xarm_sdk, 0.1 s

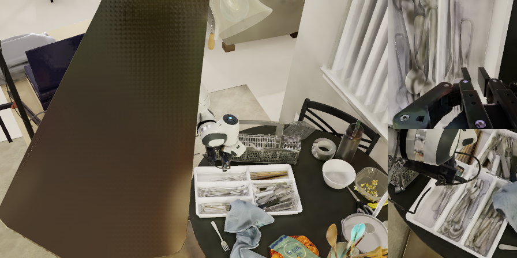R 357 438 100, -2 -1 -100, -90 44 1, 17. Camera 1317 -355 1668, -58 37 -72, 54 84 0
arm.set_servo_cartesian([357.3, 437.6, 100.4, 179.4, -1.2, -116.0])
arm.set_gripper_position(164)

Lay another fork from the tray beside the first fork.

arm.set_servo_cartesian([360.2, 452.8, 85.3, 180.0, -0.1, -114.4])
arm.set_gripper_position(161)
